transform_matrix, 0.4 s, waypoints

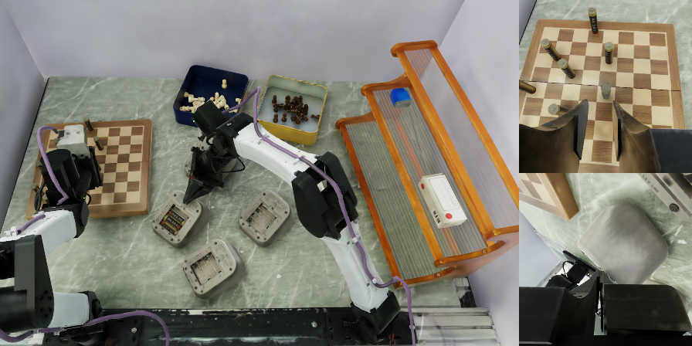R 292 115 81, -18 58 -79, -10 -81 -57, 0. L 371 362 93, 90 14 -40, 15 -99 -2, 29. Camera -171 -6 968, 51 -5 -86, -2 -100 5
right matrix: 0.979 -0.102 -0.177 0.292 0.020 -0.814 0.580 0.115 -0.203 -0.572 -0.795 0.081; gripper: 0.000
left matrix: 0.404 0.147 0.903 0.371 0.038 -0.989 0.144 0.362 0.914 -0.024 -0.405 0.093; gripper: 0.029

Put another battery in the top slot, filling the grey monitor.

right matrix: 0.979 -0.102 -0.174 0.293 0.010 -0.837 0.547 0.098 -0.202 -0.538 -0.819 0.057
left matrix: 0.337 0.129 0.933 0.381 0.043 -0.992 0.122 0.356 0.940 -0.001 -0.340 0.104; gripper: 0.030
